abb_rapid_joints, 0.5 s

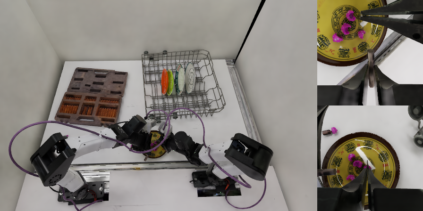R joints 51 76 9 42 0 1, 198 -62 52, 57 71 -41, 78 -63 -1, 2. L joints -54 91 50 -19 19 -29, 141 -9 69, 2 -58 -82, -52 -70 49, 11. Camera -166 -9 984, 52 -7 -85, -10 -99 2
T_ROB_R: MoveAbsJ [50.7,75.6,8.5,42.5,-0.5,0.6], vmax, fine, tool0;
T_ROB_R: g_MoveTo 2.2;
T_ROB_L: MoveAbsJ [-54.0,90.8,49.8,-18.8,19.3,-28.6], vmax, fine, tool0;
T_ROB_L: g_MoveTo 10.7;

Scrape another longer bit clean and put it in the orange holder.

T_ROB_R: MoveAbsJ [49.1,75.3,8.4,42.7,0.1,0.4], vmax, fine, tool0;
T_ROB_R: g_MoveTo 0.0;
T_ROB_L: MoveAbsJ [-53.8,90.8,49.3,-18.6,17.0,-28.5], vmax, fine, tool0;
T_ROB_L: g_MoveTo 0.0;
